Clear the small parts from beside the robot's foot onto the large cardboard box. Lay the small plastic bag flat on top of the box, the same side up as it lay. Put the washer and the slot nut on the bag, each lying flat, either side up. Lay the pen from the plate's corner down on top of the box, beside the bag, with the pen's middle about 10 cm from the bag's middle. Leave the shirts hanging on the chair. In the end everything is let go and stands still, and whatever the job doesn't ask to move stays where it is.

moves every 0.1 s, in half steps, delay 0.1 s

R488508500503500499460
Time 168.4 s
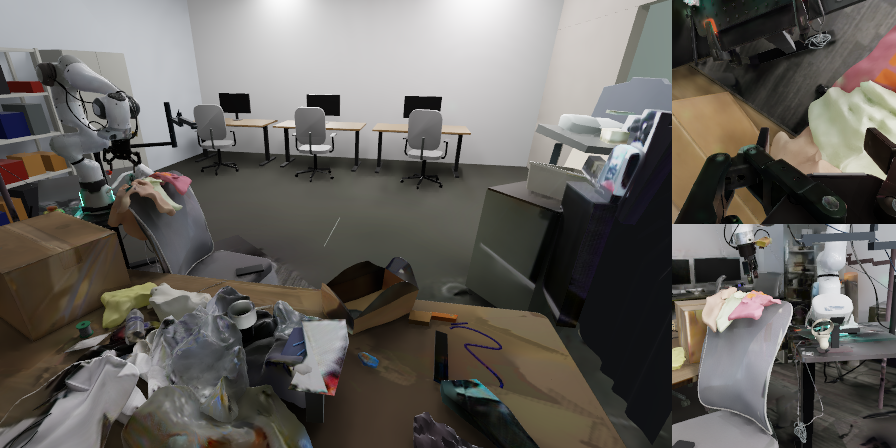C524 R247605648479597508592517537084e169499709

R474518501503500499460
R448536502505502499460
R426550500509500496460
R395568501511502493460
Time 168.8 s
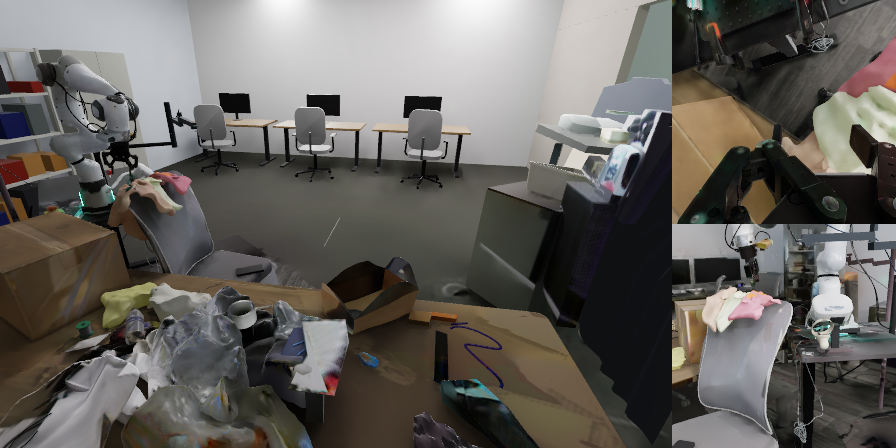C524 R243608648477597510591518536059e168499709

R373580502512502491467
R355590506515502490475
R347596508515502490484
R345600511516502489493
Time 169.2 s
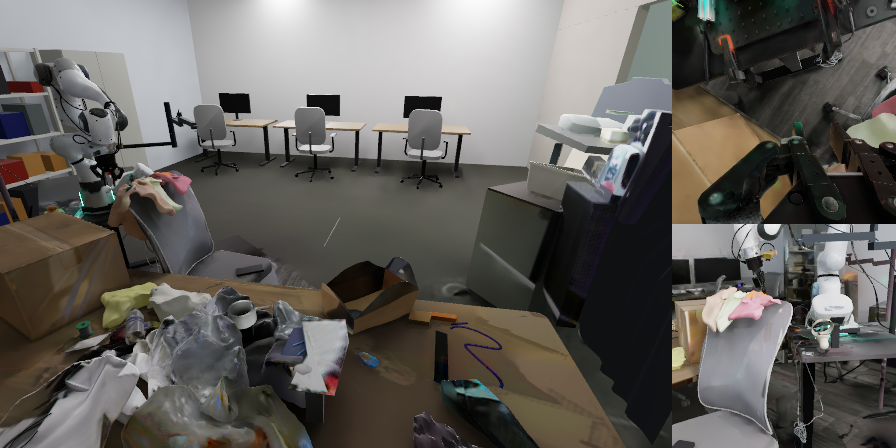C524 R225621647478596519592514536024e165499710

R345602511514502487500
R352598511513502489500
R359592508512502491500
R372582504511500493500
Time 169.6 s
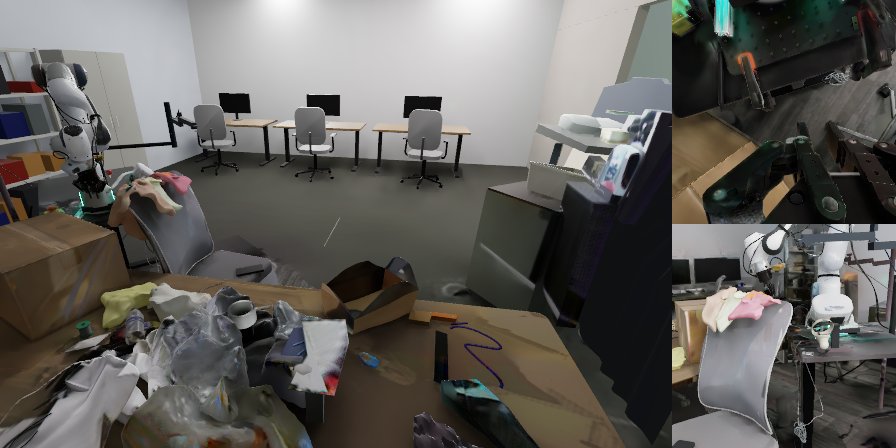C524 R202636649482594529593507535020e163499710

R386576501510500494500
R406566498507498495500
R420560497506498497500
R439546497
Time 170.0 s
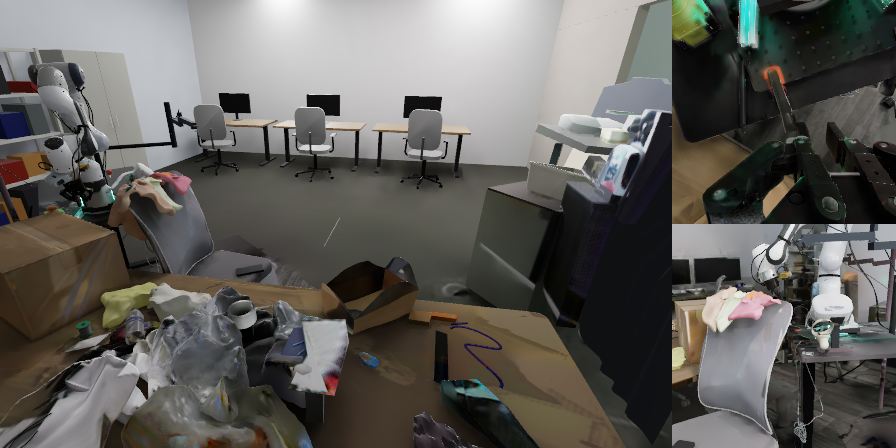C524 R186647650485593534594503534020e163499705

R452536495504498498500
R471522494
R481512493
R489506491
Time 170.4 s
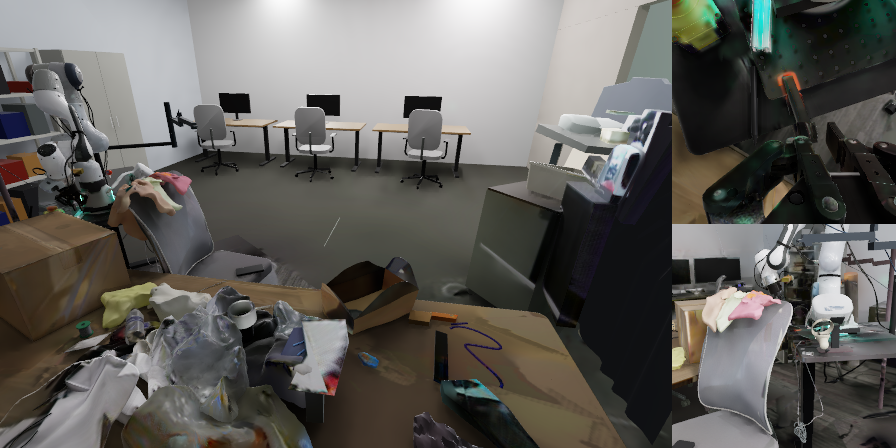C524 R180652651486592538594501533020e164499699

R492504490
R492502490
R492502490
R492502493
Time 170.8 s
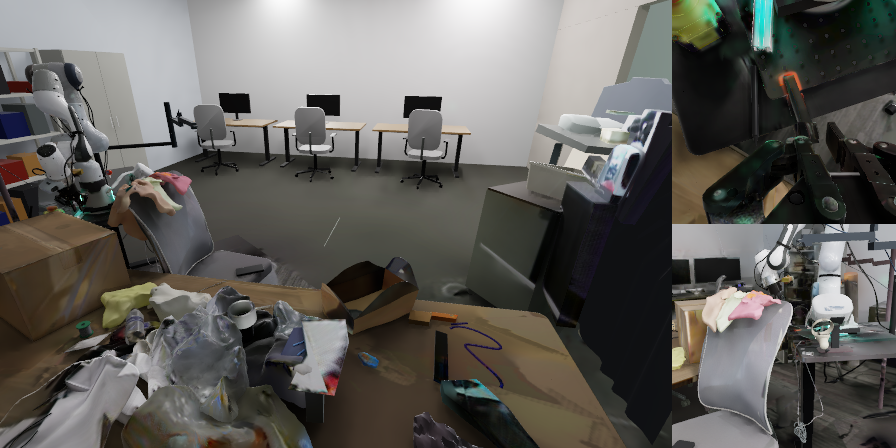C524 R179652650486592537594501534020e164499699

R494502494
R497502498
hold
hold
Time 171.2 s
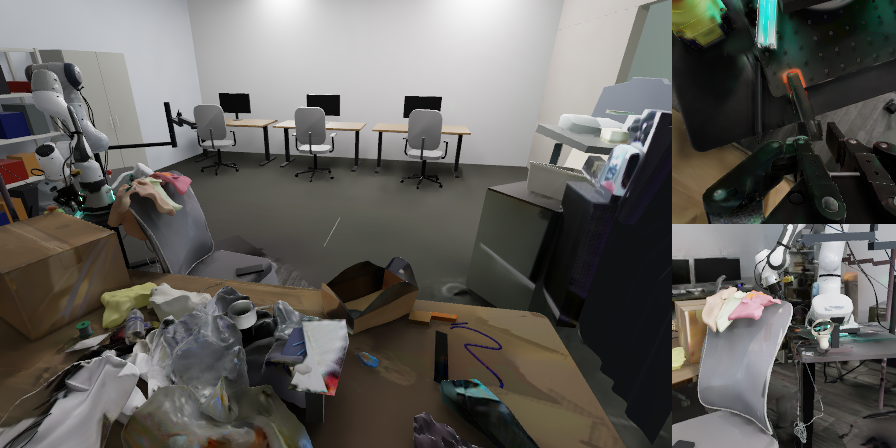C524 R178652649486592536594501535020e164499699

hold
R490510501
R478518501
R455540502499498497500
R438556503
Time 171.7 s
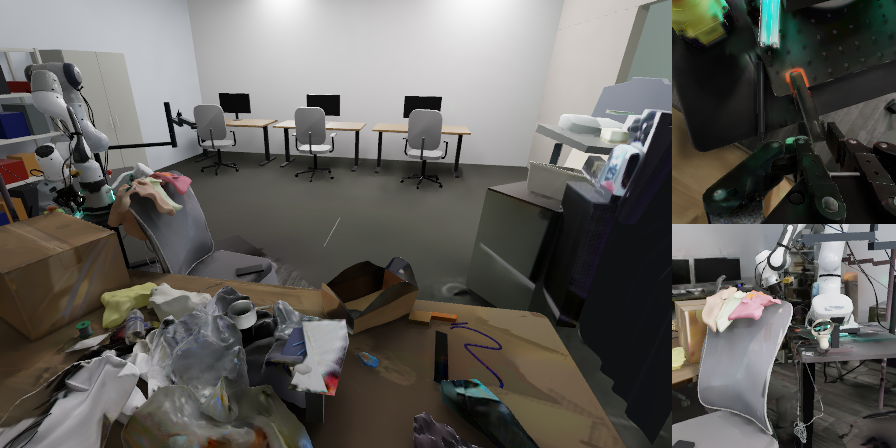C524 R177653649486592536594501535020e164499697

R425570505498498496500
R422578507498498496500
R432574509497498498500
R444568509496498500500
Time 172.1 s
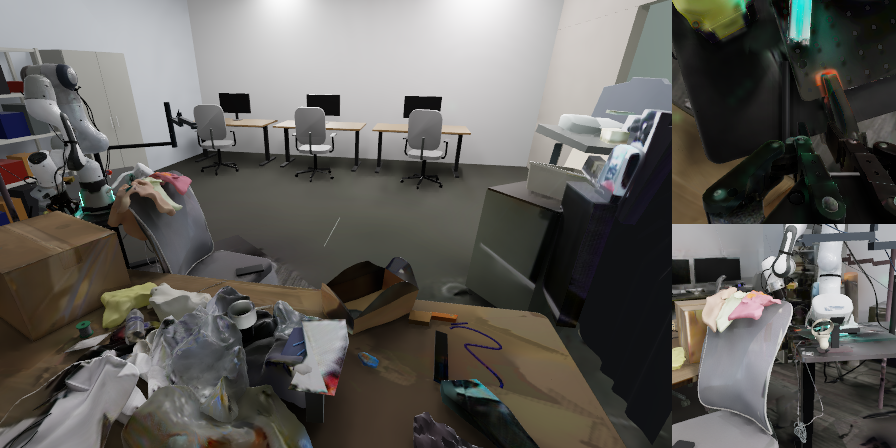C524 R166663649487593533593500536020e164501689

R465554505
R479544504
R492528502
R497514498
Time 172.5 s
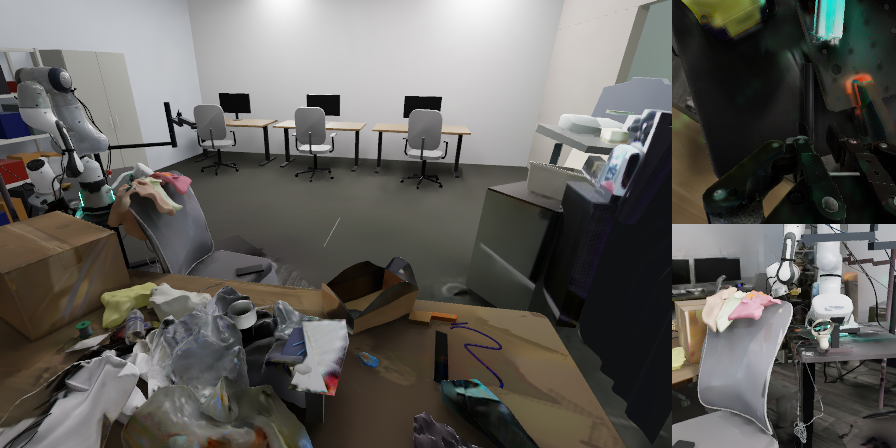C524 R160671651487594532593500537020e165504679

R498506496
R498500492
R498498492
R498498492
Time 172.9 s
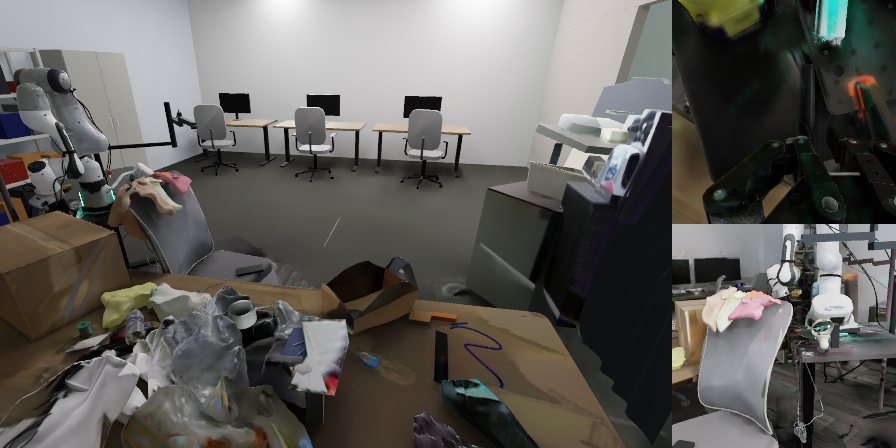C524 R160672651487594532593500537020e165504677

R497500494
R498500496
hold
hold
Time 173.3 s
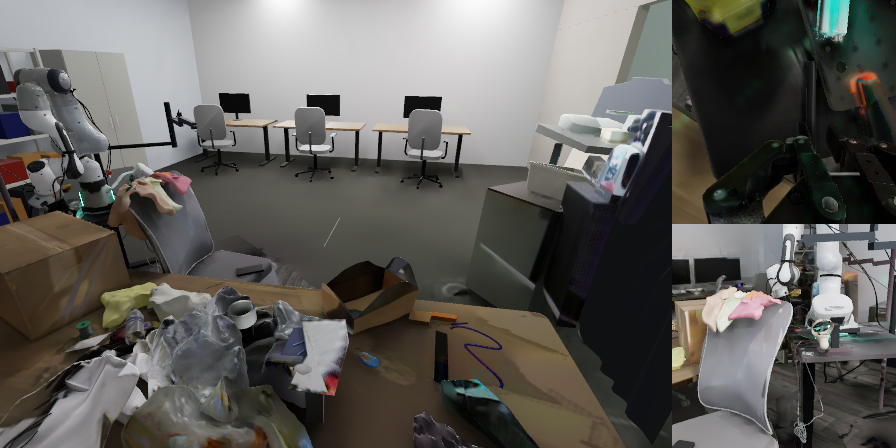C524 R160672650487594531593500537020e165505677

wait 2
R499510502
R499516502
R501520503
R500520500
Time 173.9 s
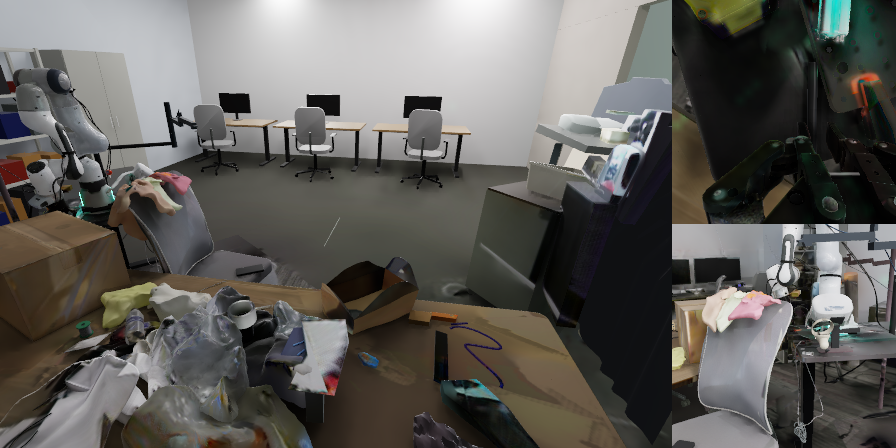C524 R160673651487594532593500537020e166505676

R500520500
R501518498
R501518498
R503516499
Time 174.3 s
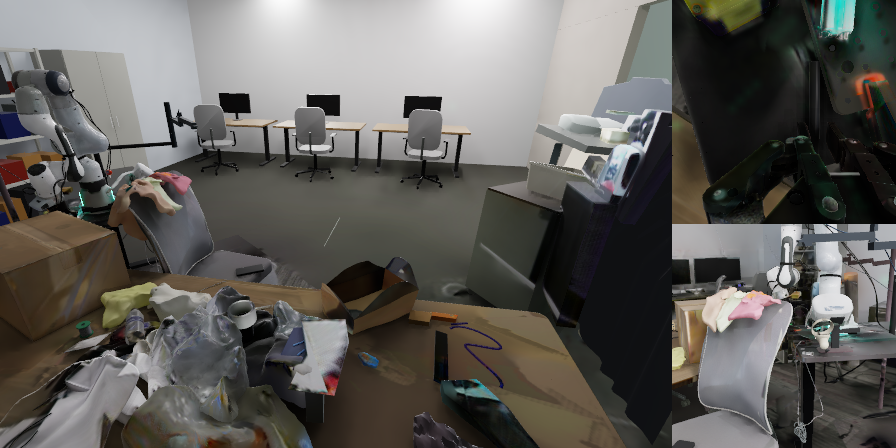C524 R159676651487594532593500537020e166507672

R504514498
R504512498
R504510498
R504506498
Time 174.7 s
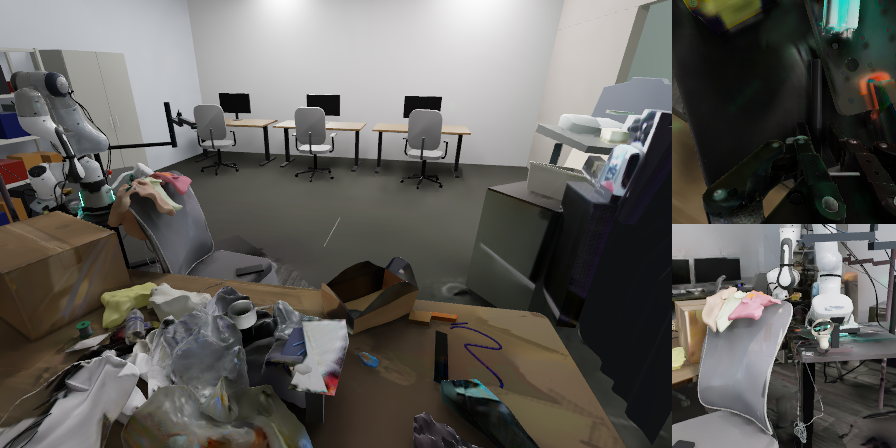C524 R159677651487594532593500537020e167508670

R504504498
R504502498
R504502498
R505502499
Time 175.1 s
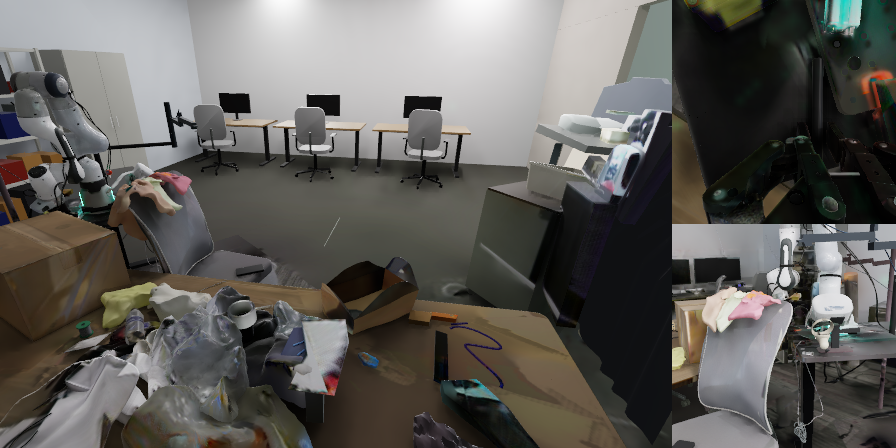C524 R159678651487594532593500537020e167508669

R504500500
R504500500501502498480
R503500502501502498480
R503500502501500498483
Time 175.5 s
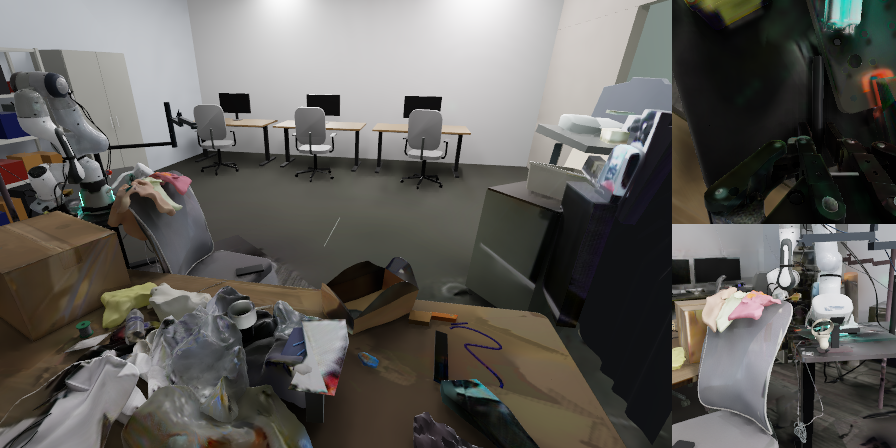C524 R159678650487594532593500537013e167508669

R503500502501500498490
R504500500500500500490
R504500500500500500490
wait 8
R500486500
R500474500
R501446487500506500490
R502420476500510500490
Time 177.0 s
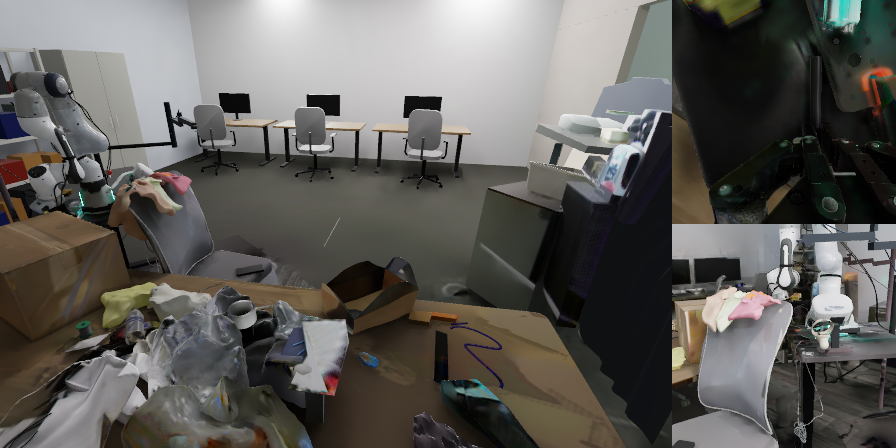C524 R159677650487594532593500536010e167508670

R505382456500518500490
R508354442497524501490
R514330429496530500490
R518318425493534500490
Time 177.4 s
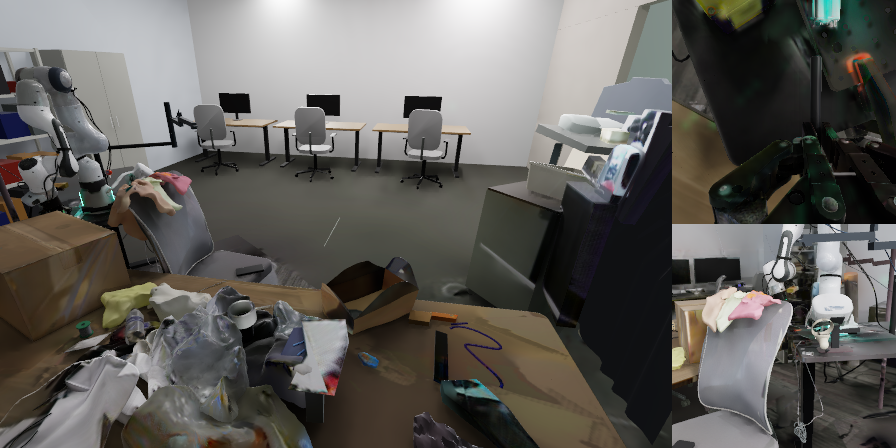C524 R160665643490594532596501528010e164503683

R529318419493534500490
R538326416495534501490
R559354403497532501490
R578382390503528499490
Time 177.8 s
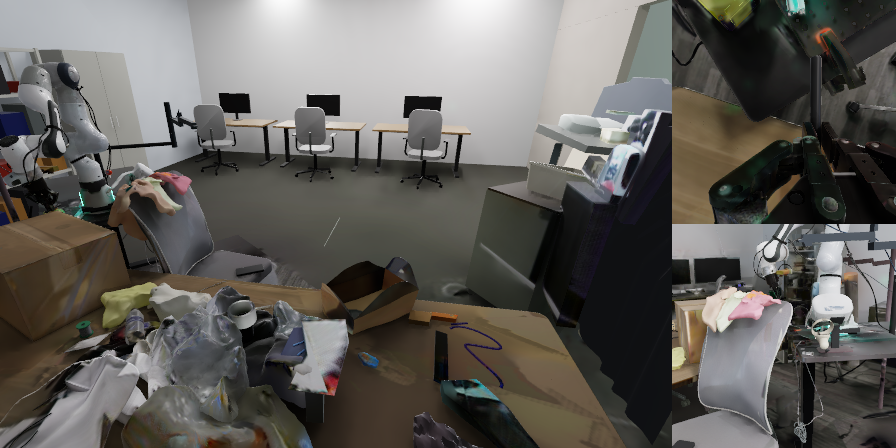C524 R164640628495596529599502511010e161499700

R600424378507524500490
R612456368510522499490
R618484363513520501490
R618502358515518502490
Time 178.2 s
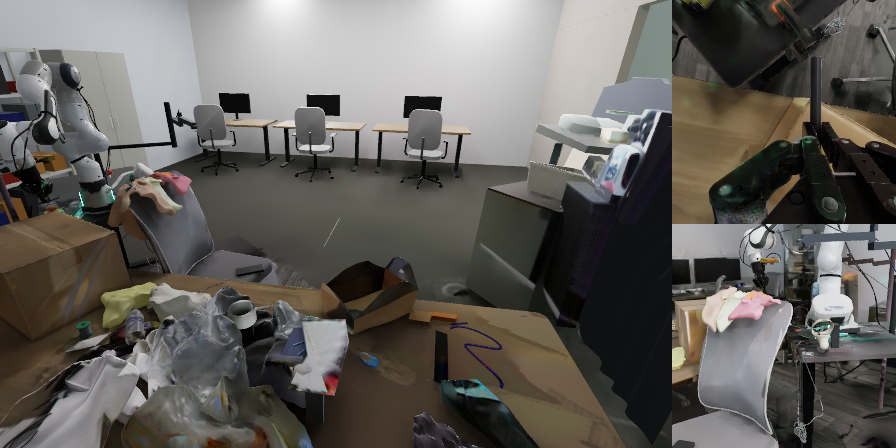C524 R181626608502596527600499497010e165501693

R612512360517518503490
R608514364515516502490
R595516377515516502490
R584516389512514503490
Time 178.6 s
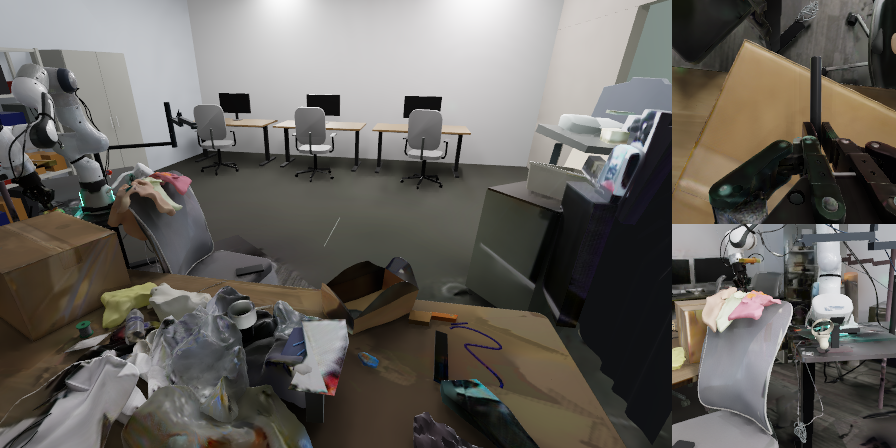C524 R198628589505595530599498489010e172507674

R567518409511512504490
R556518424510510503490
R535522451510506503490
R519524472507504504490
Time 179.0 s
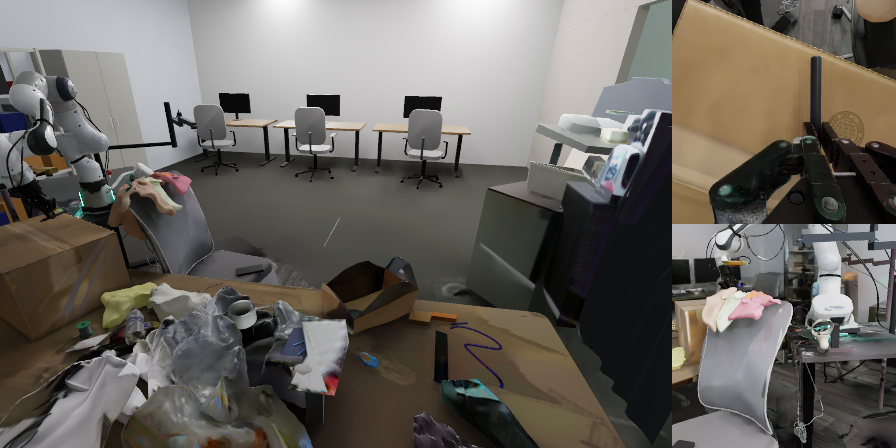C524 R208632577507595532599498484010e177514661

R505514487507502504490
R500502496505502503490
R498494499
R499488502
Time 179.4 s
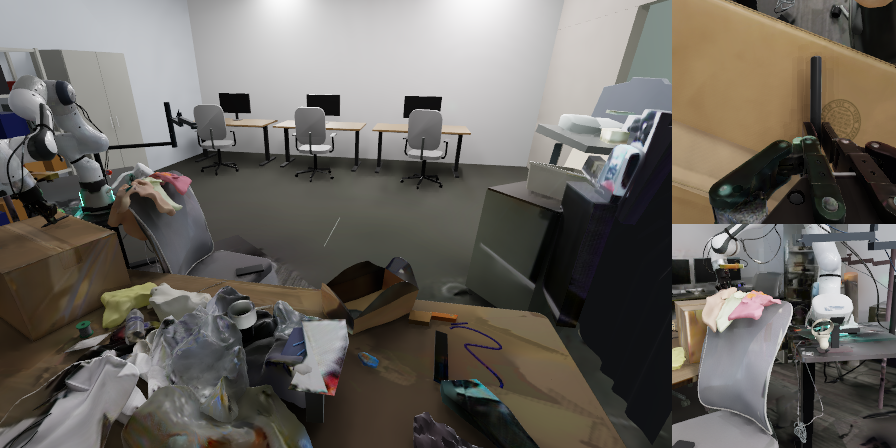C524 R209635575507594533599499483010e178517658

R496488502
R496490502
R496490502
R496494502
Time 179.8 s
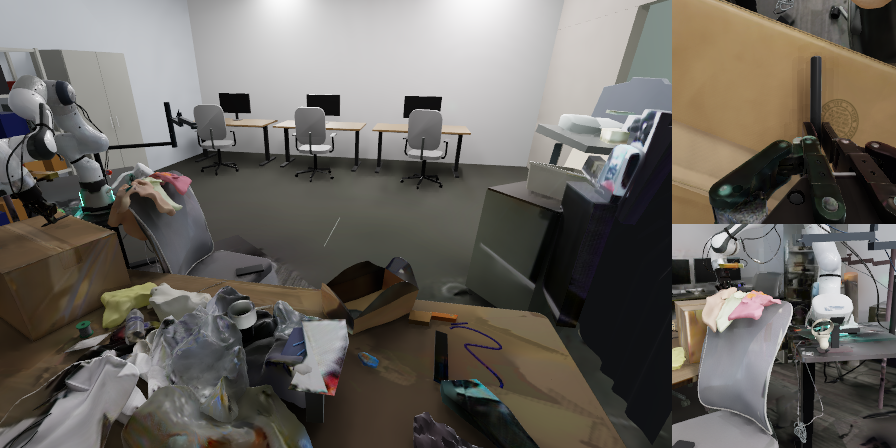C524 R209634575507594533599499483010e178517658

R497498501
hold
hold
R498508499
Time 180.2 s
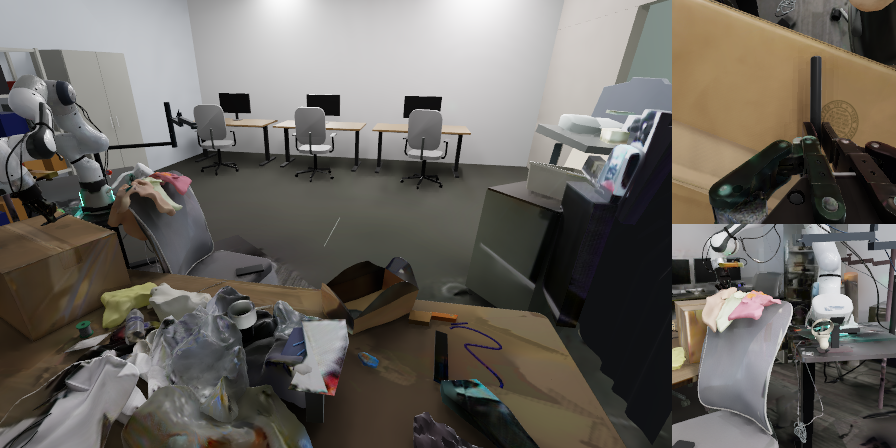C524 R209633575506594534598500483010e179517658

R498512499
R498522499
R498530499
R499530497
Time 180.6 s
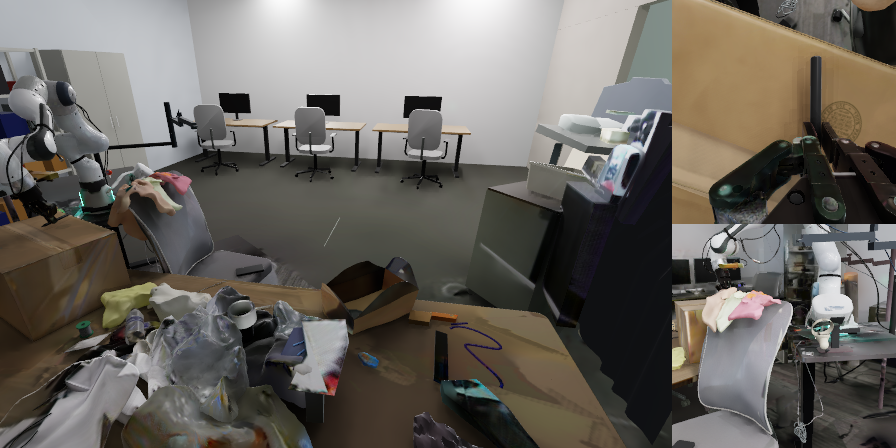C524 R208635576506593535598501483010e179517657

R500530496497500501490
R502520492
R502514489
R503508488493500500529
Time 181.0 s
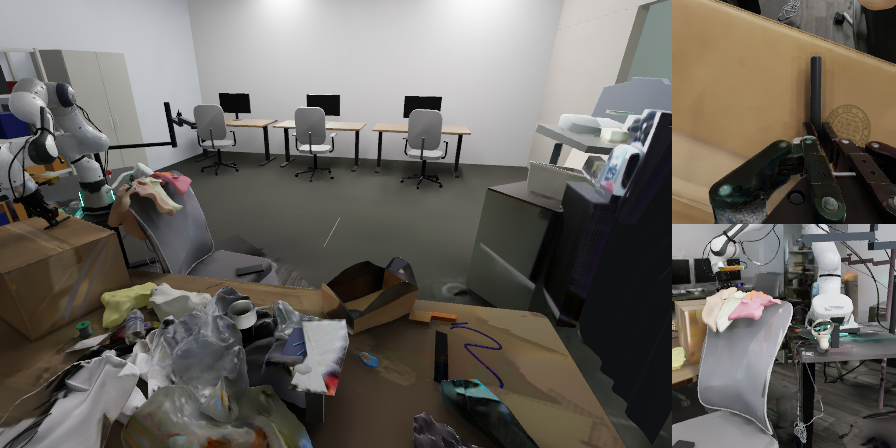C524 R208638577505593537598502483010e179519656

R503506488493500500529
R503504488493500500528
R500506488494500499520
R500506493496500500511
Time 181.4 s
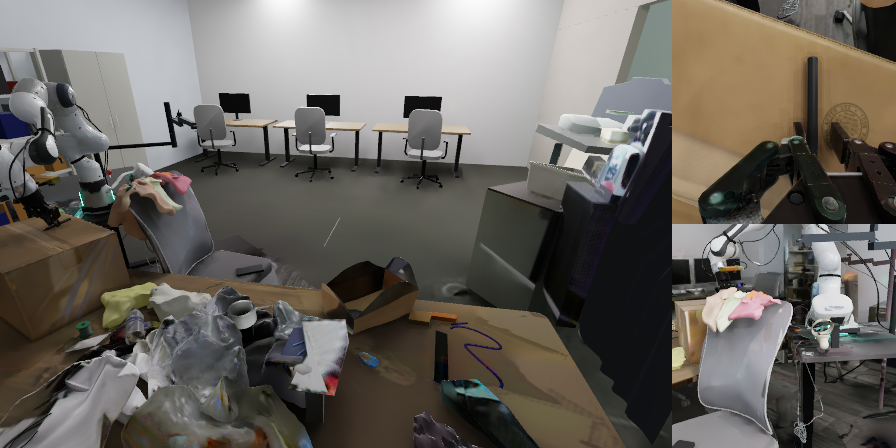C524 R209638576505593536598501483031e180519655

R498504496
R497504501
R498502503
R498502503
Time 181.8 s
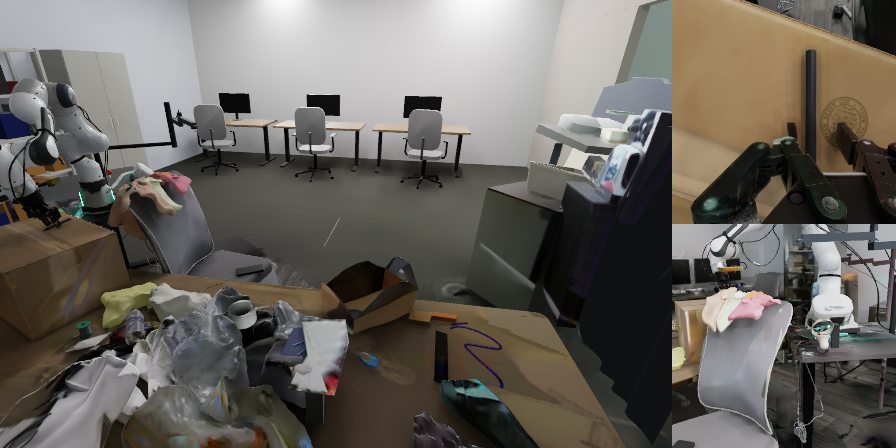C524 R209639575505594534598501482039e180519655

R497500505
R497500505
R498500503
hold
R499488502
R499478502
R499466502
R499454502
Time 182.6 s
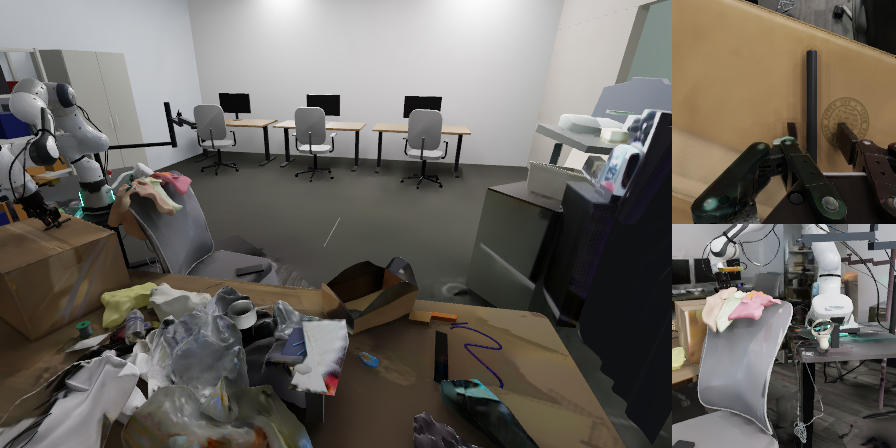C524 R209639575505594534598501482039e180519656

R498450503
R498448508
R497460510
R498470511
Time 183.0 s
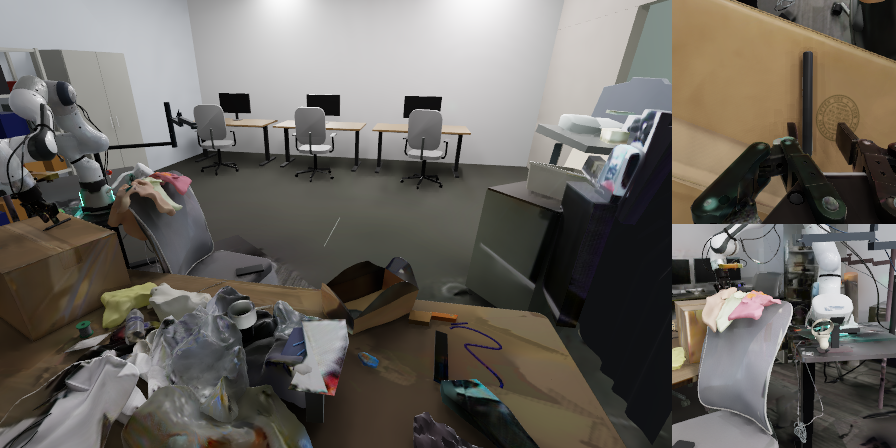C524 R209634574506594532598500483039e179517657

R497480510
R497486510
R497486510
R497486510
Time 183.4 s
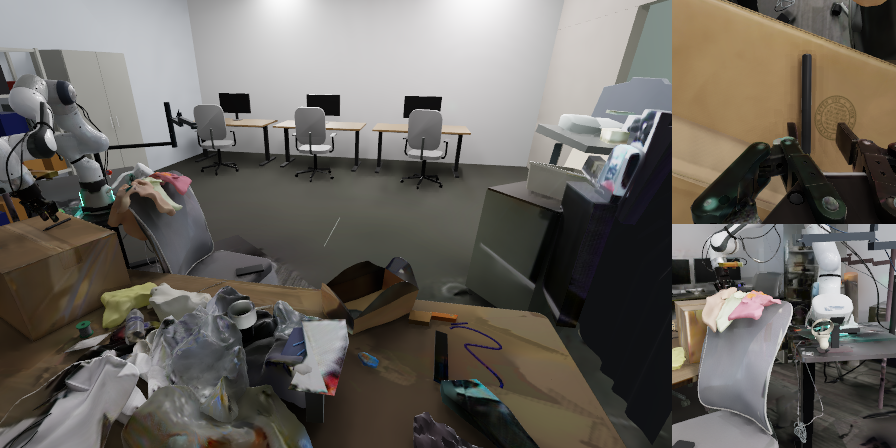C524 R209633574506594532598500483039e179516658

R499488506
R499488502
R500492500
hold
